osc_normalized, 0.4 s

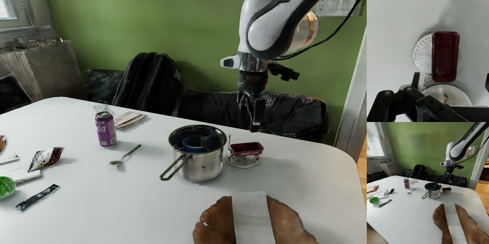R 607 13 129, 0 0 -100, -84 55 0, 87. Camera 228 560 458, 71 -56 -44, -63 -77 -4

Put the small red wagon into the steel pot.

[-0.003, -0.006, -0.121, 0.000, 0.001, 0.012, -0.99]
